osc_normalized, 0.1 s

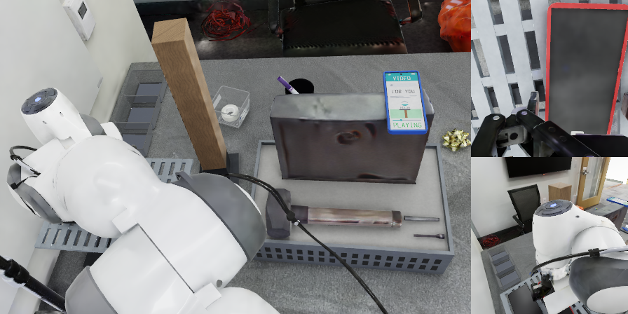R 447 494 210, 0 0 -100, 17 99 0, 87. Camera -10 4 1066, 55 21 -81, 13 -98 -16

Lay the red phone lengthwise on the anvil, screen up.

[0.000, -0.001, -0.002, 0.000, 0.000, 0.000, -0.96]
